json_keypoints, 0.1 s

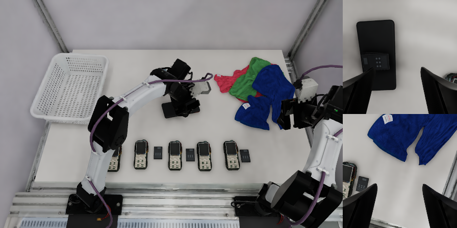R 272 -391 188, 66 20 -72, 27 -96 -2, 70. L 379 -26 83, 12 -51 -85, -97 -22 -1, 70. Camera -171 11 964, 50 2 -86, 1 -100 -1
{"right": {"points": [192.4, -414.8, 274.9, 259.8, -347.6, 189.2, 284.4, -433.7, 187.8]}, "left": {"points": [364.1, 35.2, 185.4, 335.1, -35.6, 82.6, 422.6, -15.6, 83.4]}}

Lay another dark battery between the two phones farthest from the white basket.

{"right": {"points": [192.5, -414.8, 275.1, 259.8, -347.4, 189.4, 284.5, -434.0, 187.9]}, "left": {"points": [408.9, 43.4, 177.2, 380.2, -26.8, 73.8, 467.2, -3.6, 73.1]}}
